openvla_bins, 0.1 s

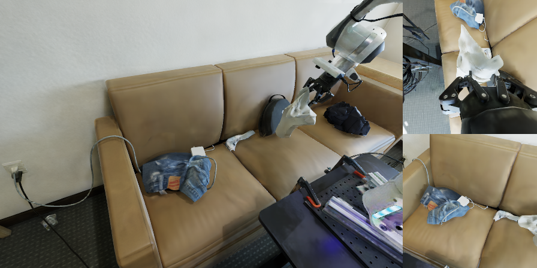R 498 -155 894, -49 68 55, -28 -72 63, 54. Camera 835, 6 -74 -67

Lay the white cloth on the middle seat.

139 126 132 126 129 129 39
